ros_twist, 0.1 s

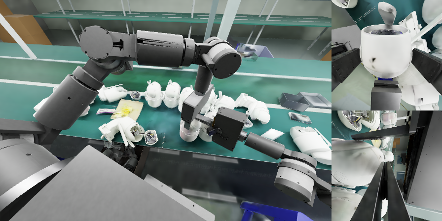R 477 47 210, 25 95 -21, 6 20 98, 0. L 481 70 173, 0 -1 -100, 98 -18 0, 86. Base. Head 27 48. Camera 144 34 586, 60 31 -74, 46 -89 0

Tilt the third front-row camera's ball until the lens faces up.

right_twist: {linear: {x: 0.001, y: 0.004, z: 0.000}, angular: {x: 0.08, y: 0.02, z: -0.01}}
right_gripper: {position: 0.000}
left_twist: {linear: {x: 0.000, y: 0.000, z: 0.000}, angular: {x: 0.00, y: 0.00, z: 0.00}}
left_gripper: {position: 0.045}
cmd_vel: {linear: {x: 0.000, y: 0.000}, angular: {z: 0.00}}
head: {pan: 0.00, tilt: 0.00}
